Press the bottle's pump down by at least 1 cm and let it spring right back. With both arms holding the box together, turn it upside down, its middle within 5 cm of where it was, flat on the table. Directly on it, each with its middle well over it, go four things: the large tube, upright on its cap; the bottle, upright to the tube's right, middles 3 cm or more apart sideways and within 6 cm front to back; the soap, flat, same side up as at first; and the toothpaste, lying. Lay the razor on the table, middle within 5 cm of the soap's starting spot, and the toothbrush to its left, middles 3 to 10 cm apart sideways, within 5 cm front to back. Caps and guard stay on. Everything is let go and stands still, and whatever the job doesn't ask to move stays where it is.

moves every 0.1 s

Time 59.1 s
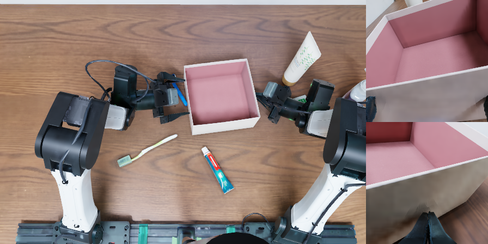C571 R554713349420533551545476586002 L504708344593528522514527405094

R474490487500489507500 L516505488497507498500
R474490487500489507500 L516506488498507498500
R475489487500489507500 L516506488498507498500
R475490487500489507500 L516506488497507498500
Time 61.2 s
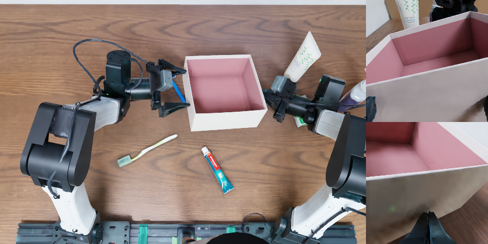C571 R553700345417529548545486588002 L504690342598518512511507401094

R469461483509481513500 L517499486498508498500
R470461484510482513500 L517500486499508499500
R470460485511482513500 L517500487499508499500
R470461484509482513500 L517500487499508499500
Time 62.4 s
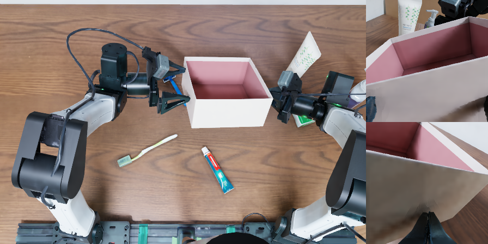C571 R552691341415529544546499589002 L504680340598516508513472405094

R470438480508482518500 L522488477462508497500
R470440479507482518500 L523489477463508497500
R471443481506483518500 L524492477462507498500
R471446483508484518500 L524492478463506499500
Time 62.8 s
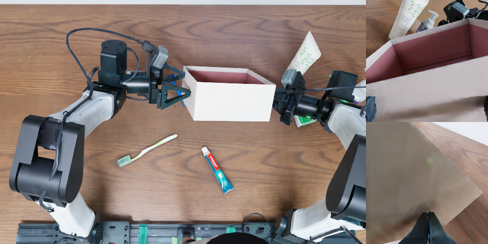C571 R552688338414530541546510588002 L504678339598517506515439422094

R472449485508485518500 L525493479463506499500
R473452485506486518500 L526493479464506499500
R474453486506486518500 L527495479464506499500
R475454488506487519500 L528497478464505499500
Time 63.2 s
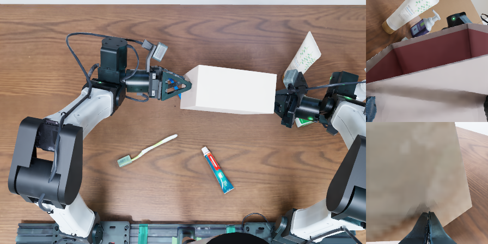C571 R552687335412531537545521587002 L504677339598518505518417448094

R476456491508488519500 L529499478463505500500
R477459493506490519500 L530502478462505501500
R478462494505491519500 L532502478463504502500
R478463495504491519500 L533502478465504502500
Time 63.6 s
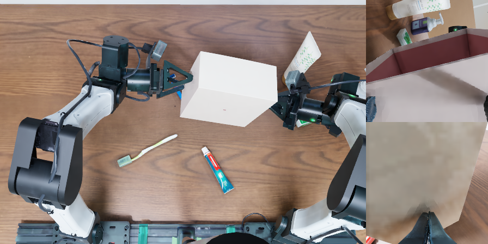C571 R553686332411531535544529585002 L504677339598521506521404481094

R479466496503491519500 L534504476465504503500
R480467499504492517500 L535504475465503503500
R481469503506493516500 L537506473466503503500
R482470505506494515500 L538507470466503502500
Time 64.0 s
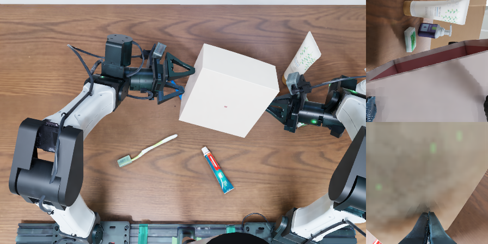C571 R553688330410531531541539582002 L505679341595528511527405515094

R483474506505494513500 L539512467466503503500
R483476507505494512500 L540515464465504503500
R483479509505494510500 L542517462465504502500
R483481511505494509500 L545517461467504501500
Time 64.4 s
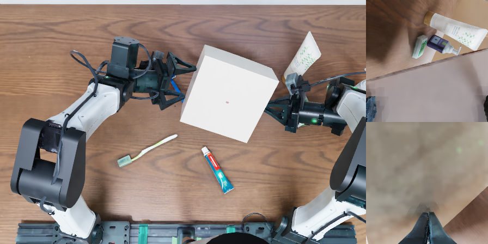C571 R554691330410533527540545579002 L506684343590540517529416545094

R483484512503493507500 L547517461467505501500
R482489512502492506500 L550518458466506500500
R482494513502492504500 L553519459466506499500
R480497513502492503500 L555521460466506498500
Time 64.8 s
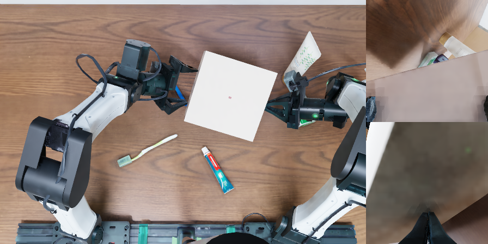C571 R556696332411541521541548578002 L508692343581554520527434570094

R479502513500491501500 L553523461467506498500
R479506513499491500500 L552523463468505497500
R478508513499491499500 L550522466472505497500
R479509512498491499500 L549521468474505497500
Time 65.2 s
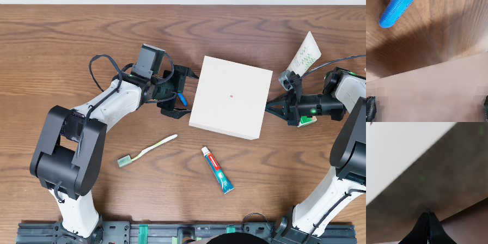C571 R559704334416553514543548577002 L509704343571568516521458588094

R479509512499492500500 L546517471478505495500
R479508512499493501500 L544514474481505494500
R480505510500494502500 L540510476483506493500
R480503510500495502500 L537507479486506493500
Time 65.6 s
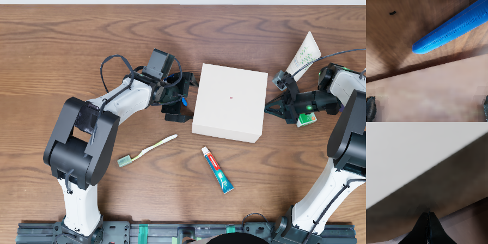C571 R560711336421561507544547577002 L510713341564576511515474595094

R484501507501496503500 L528504483490505495500
R488500504500497503500 L519502487494503497500
R487496503501498504500 L519500488495504496500
R486496503501498505500 L519500488495505495500
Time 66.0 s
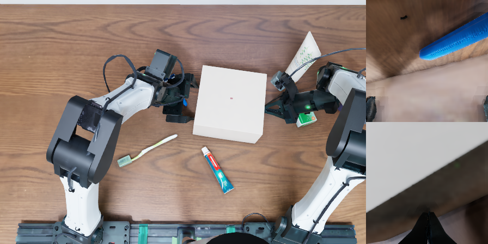C571 R561713336423563506545546577002 L511714341562578510514477596094

R486496503501498505500 L520500488495505495500
R486496503501497505500 L520500488496505495500
R486495503501497505500 L520500488495505495500
R486495503501497505500 L519500488495505495500
R486495503501497505500 L520500488496505495500
R486496503501497505500 L520500488496505494500
R486496503501497505500 L519500488495505495500
R491498501500498503500 L514500493496503496500
R495499500500499502500 L508500499498501498500
R500495500501499500500 L502493504500500498500
R505491500503499499500 L497487509502498498500
R509482495504499499500 L492478510503498497500
R512473490505499498500 L488468511505499497500
R511460485507501496500 L485453509507501498500
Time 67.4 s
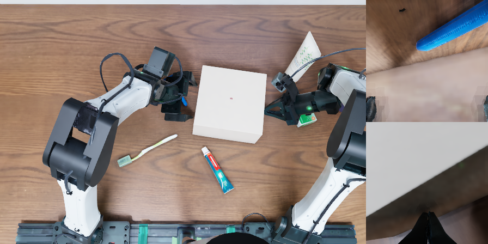C571 R561710333423563505544548576002 L509710341562577511513476596094

R511451481508503494500 L484445507509503499500
R528456487508515485514 L472437504522510506500
R546467495508527477514 L459432502534517513500
R561484503504537472537 L448436502542522522493
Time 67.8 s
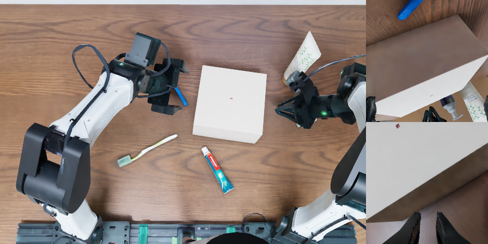C571 R569698331436572526562528573024 L501688341560577522522457588092

R565496505499542472531 L442448500545524528493
R563514505496542475540 L439464498541525536490
R562524503495541477530 L436476495537525541493
R547529499494532484531 L433481495534525546490
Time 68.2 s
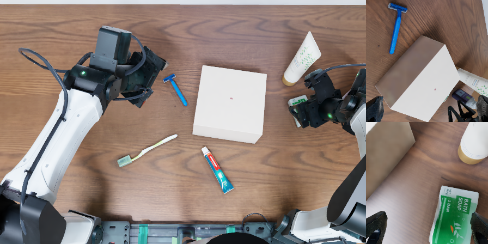C571 R586702336470583547589506546079 L485670340546576545554435554079

R533528498494524489517 L430483495531525549493
R521517497496515493507 L426488495526526553491
R513510496496509496500 L422493495521525556494
R509506496497505498500 L422501495514523553490
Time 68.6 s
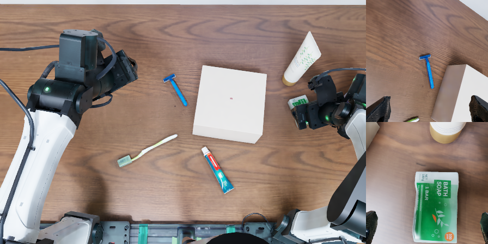C571 R591707336483586548595501532091 L464661339523575562588457520067

R507503498498503498500 L424505494508521550493
R506503498498502498500 L438509494503517540495
R506503498498502498500 L451511493499514532500
R505502499 L470513494497510521500
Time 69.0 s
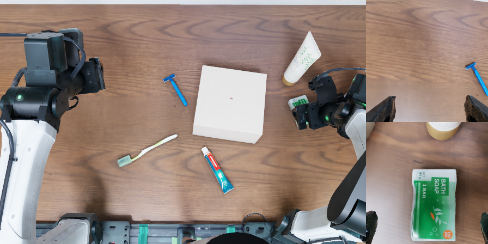C571 R592708335484587547595501531091 L446659339505574567599489505061

R503501499 L483513495496506513500
R502500500 L490513495496504508500
L492513495496502506500
L492513495496500505500
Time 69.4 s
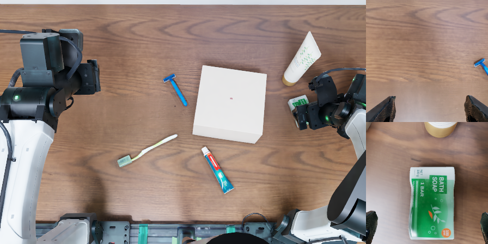C571 R593708335485587547595500530091 L444659339503575566600496500061

L492513495496500504500
L493510496496500503500
L496506498
L498503500
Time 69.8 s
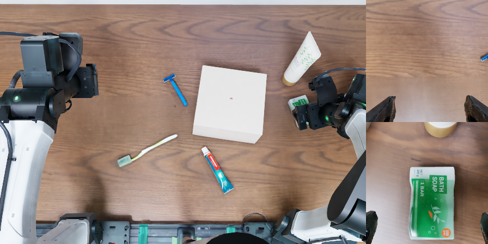C571 R593708335485587547595500530091 L443661338501577564600499500061

L499503500
L500503500
L500503500
L500502500
L500502500
L500502501
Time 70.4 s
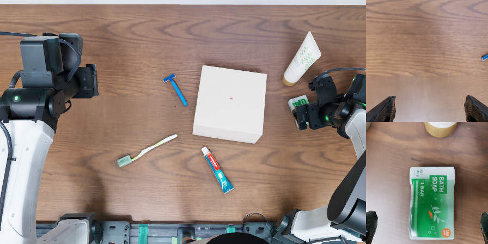C571 R593708335485587546595500530091 L442662337501577564600499500061

hold
hold
hold
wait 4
R500508505
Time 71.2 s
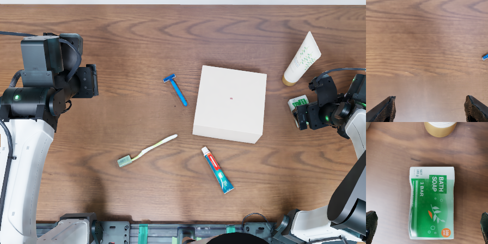C571 R593708335485587546595500530091 L442662338501577564600499500061

R500518510
R500527512
R497531509
R495528504
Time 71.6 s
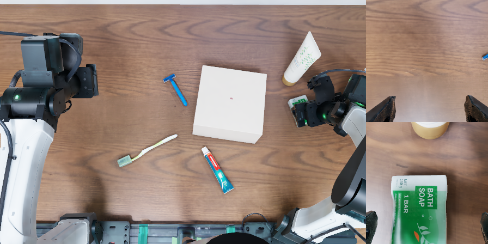C571 R595715340486586549596499529091 L442662338501577564600499500061

R494527498
R492520494
R492513493
R492508494499499500495
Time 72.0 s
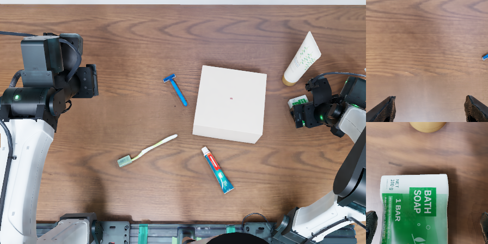C571 R595719340486586548596500528090 L442662338501577564600499500061

R492507495499498500495
R492507494499498500490
R492507494498498500490
R493505495499499500490
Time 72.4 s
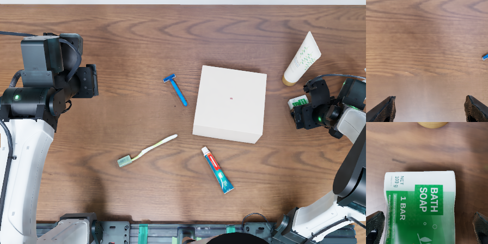C571 R594721339485587547596501529077 L442662338501577564600499500061

R496503498500499500490
R499501499500500499490
R500499500500500499490
R500499500500500500490
